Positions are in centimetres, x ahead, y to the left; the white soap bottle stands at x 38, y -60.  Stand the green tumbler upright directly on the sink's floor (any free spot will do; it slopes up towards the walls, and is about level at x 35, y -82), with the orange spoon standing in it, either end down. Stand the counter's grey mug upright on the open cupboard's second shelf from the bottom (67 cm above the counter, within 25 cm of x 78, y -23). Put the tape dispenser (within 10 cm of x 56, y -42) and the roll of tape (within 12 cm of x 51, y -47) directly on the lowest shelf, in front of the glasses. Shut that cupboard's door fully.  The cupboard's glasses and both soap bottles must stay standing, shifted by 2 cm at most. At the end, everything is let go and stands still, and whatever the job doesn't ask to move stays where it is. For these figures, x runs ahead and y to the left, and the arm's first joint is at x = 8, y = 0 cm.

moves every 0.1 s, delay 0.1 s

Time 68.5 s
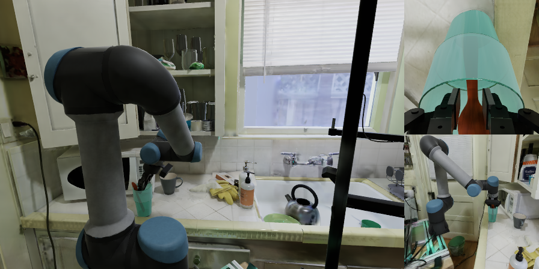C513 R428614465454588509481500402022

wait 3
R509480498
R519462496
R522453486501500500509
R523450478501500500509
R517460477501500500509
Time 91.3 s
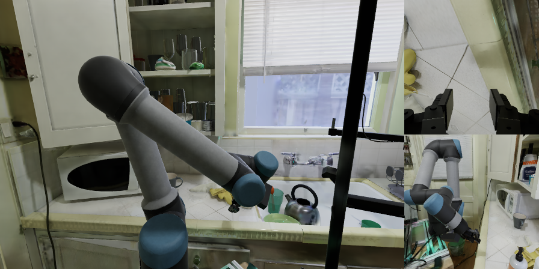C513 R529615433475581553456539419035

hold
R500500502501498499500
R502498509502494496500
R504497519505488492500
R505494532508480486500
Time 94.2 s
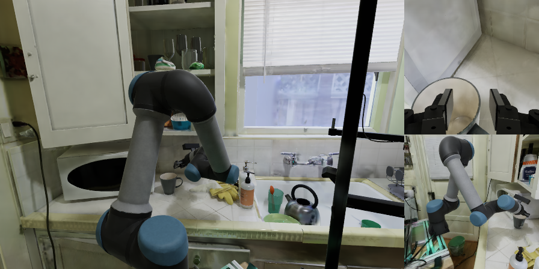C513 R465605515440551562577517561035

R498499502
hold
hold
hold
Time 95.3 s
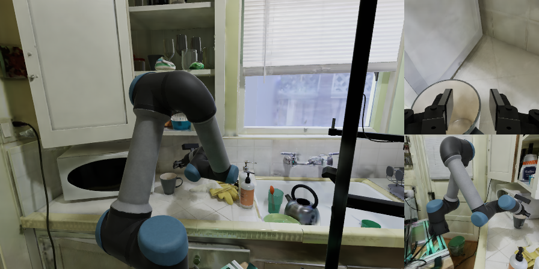C513 R464606516439551561576517562035

R491518511500495500500
R492516510500496500500
R492517510500496500500
R492518509500497500500
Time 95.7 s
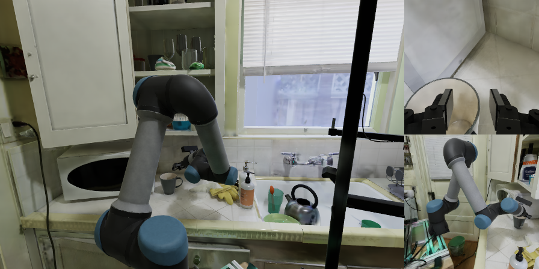C513 R462610518437551559574517565035

R491519509500497500500
R491520510500497500500
R491520510500496500500
R492517509500497500500
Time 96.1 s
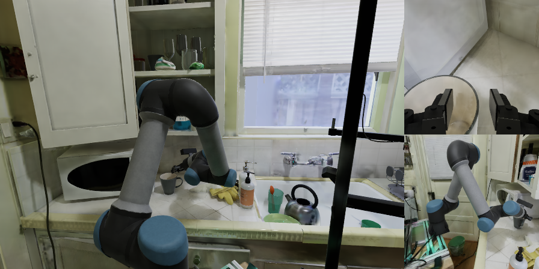C513 R460614520436551557573517566035

R494515507
R495514506
R496512504
R497510503
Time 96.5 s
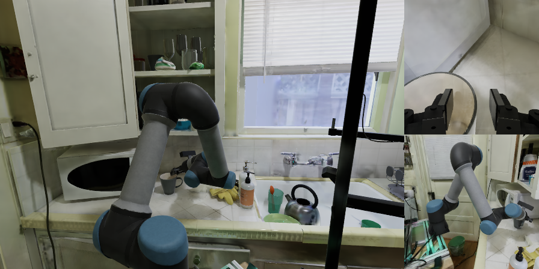C513 R459618522435551556571517568035

R498507502
R498505502
R499503501500500499465
R499502501500500499465
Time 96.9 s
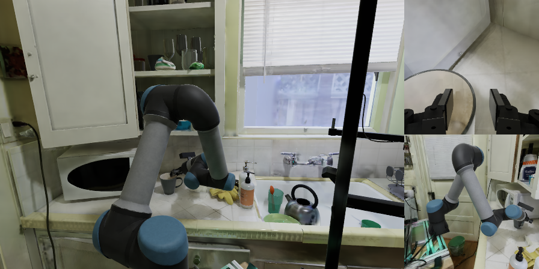C513 R458620523434551556571517568035

R500501501500500499465
R500501500
R500501500500500500475
R500501500500500500489
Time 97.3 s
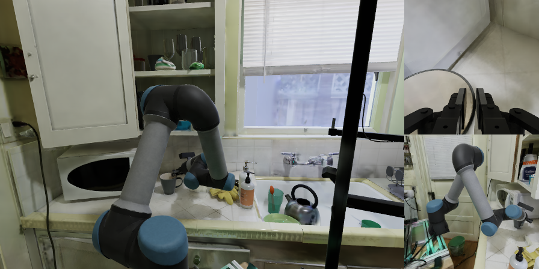C513 R458620523435551556571516568008

R500501500500500500492
R500501500500500500492
R500501500500500500492
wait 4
R499480488
R499460477500502500492
R496442464500505500492
R494430455500508500492
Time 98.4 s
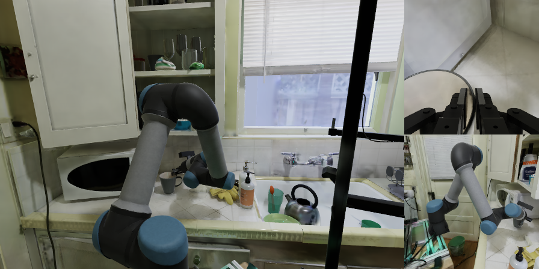C513 R458617521435551556572516568008

R492423451500510501492
R494439461500508501492
R493437462500509501492
R493434464500509500492
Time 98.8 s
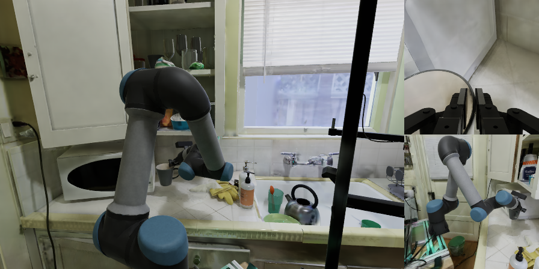C513 R456600511439551561576516563008

R492426463500511500492
R491418464500512500492
R493435472500509500492
R493432474500509500492
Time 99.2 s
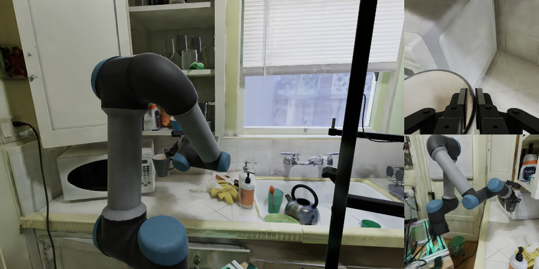C513 R455583503444551565581516557008

R493429475500510501492
R492421475500511501492
R491413476500511501492
R493431482500509500492
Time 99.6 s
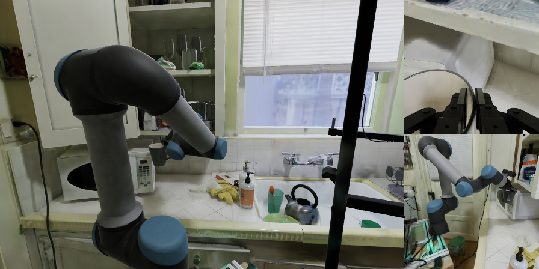C513 R454566497449551570585516550008

R493428483500509500492
R493425485500509500492
R492416486500510500492
R492409487501511500492
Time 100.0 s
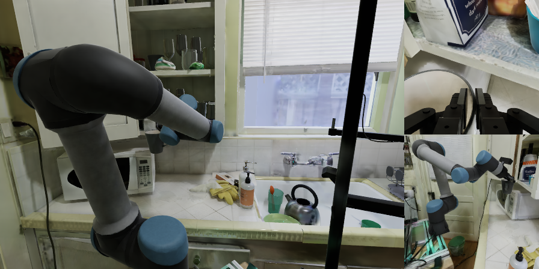C513 R452549493455551573589517543008

R493427490501509500492
R493425491501509500492
R493423493501509500492
R493415494500510500492
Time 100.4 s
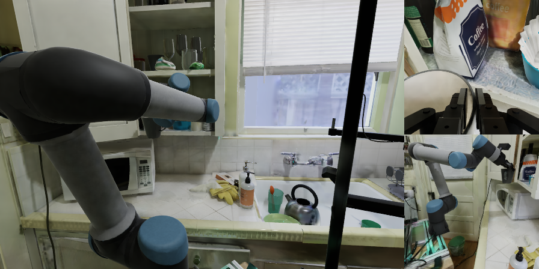C513 R451530491461551577592517535008

R493408496500511500492
R494427496500509500492
R494425498500509500492
R495422500501510500492
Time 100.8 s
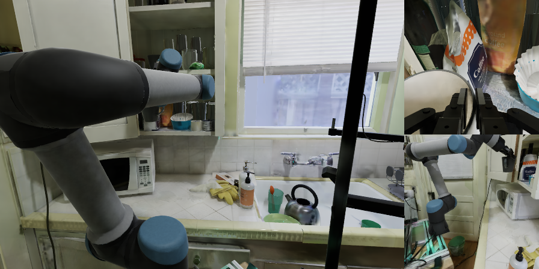C513 R449511491468551580595517527008

R495415502501510500492
R495408506501511500492
R496428505500509500492
R496427507500509500492
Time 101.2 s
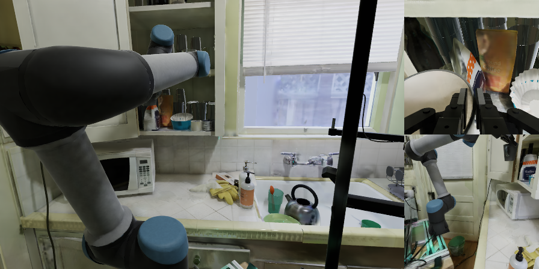C513 R448489492476551583597516519008

R496425510500509500492
R496418514500510500492
R496412518500511500492
R497431515500509500492
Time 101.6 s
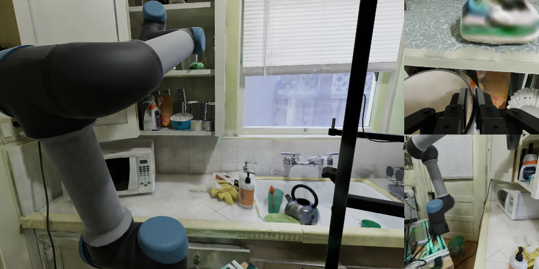C513 R447471495482551584598516511008

R497429517500509500492
R498428522500510500492
R498422527500510500492
R499438522501508500492
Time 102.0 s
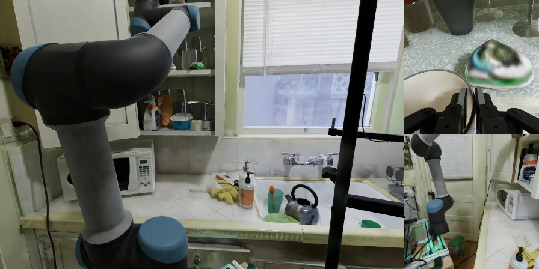C513 R447453500489551585599516503008

R499456515501506500492
R499475508501503500492
R499488503
R500494501
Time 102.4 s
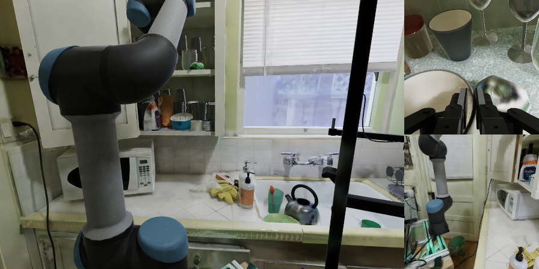C513 R446444504493551586599516498008

R500497499
hold
hold
hold
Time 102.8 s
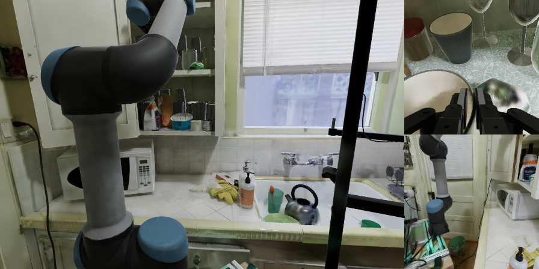C513 R446442504493551586599516498008

hold
R499501505
R499502511
R498502517
R498503522
R498503524
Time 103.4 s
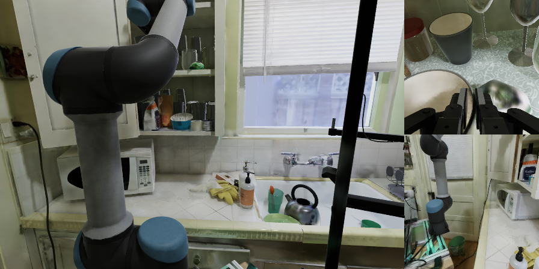C513 R446443507493551586599516498008

R498503525
R498503525
R498502521
R497502521
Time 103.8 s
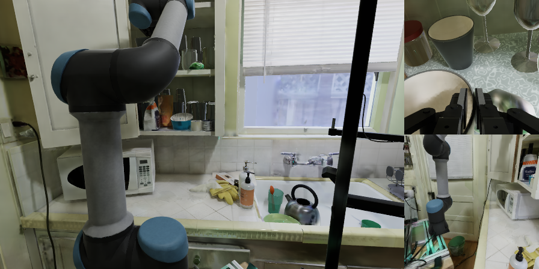C513 R445444512493551586599516498008

R496503521
R496504523
R496504524
R495505525
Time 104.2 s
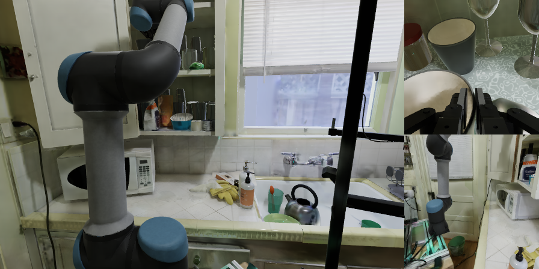C513 R444444517493551586599516498008

R495505525
R495505525
R496504521
R497505520
